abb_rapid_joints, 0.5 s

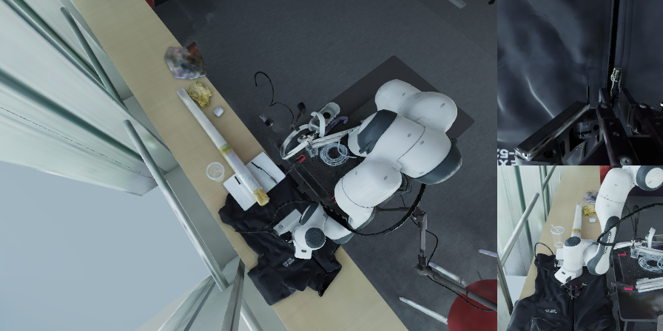R joints 11 45 5 -117 -9 163 -72, 537 167 37, 0 0 -100, -100 -8 0, 17. Camera 700 -8 1102, -16 -23 -96, -82 57 0
MoveAbsJ [11.1,44.8,4.7,-117.1,-8.8,163.3,-71.8], vmax, fine, tool0;
g_MoveTo 16.9;

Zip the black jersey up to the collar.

MoveAbsJ [19.8,47.6,4.3,-110.3,-8.2,159.1,-63.5], vmax, fine, tool0;
g_MoveTo 0.2;
